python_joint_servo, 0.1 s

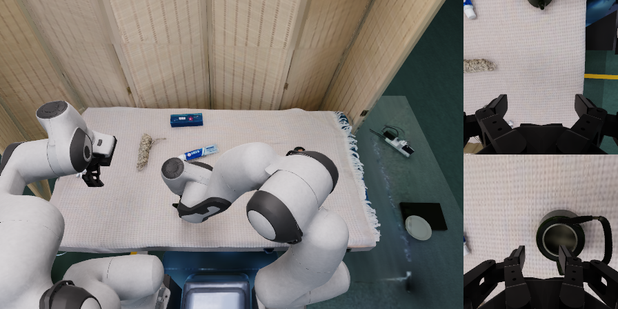R joints 10 12 35 -139 -35 154 120, 359 120 116, 21 1 -98, -98 -1 -21, 45. L joints 6 -38 12 -150 8 114 60, 333 372 327, 4 0 -100, -100 2 -4, 85. Camera -123 -46 1156, 54 -1 -84, 1 -100 2
right.servo_j([0.176, 0.201, 0.616, -2.434, -0.605, 2.685, 2.094])
right.gripper.move(0.045)
left.servo_j([0.112, -0.672, 0.212, -2.618, 0.136, 1.987, 1.040])
left.gripper.move(0.085)

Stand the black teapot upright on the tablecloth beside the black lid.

right.servo_j([0.180, 0.206, 0.615, -2.429, -0.608, 2.678, 2.097])
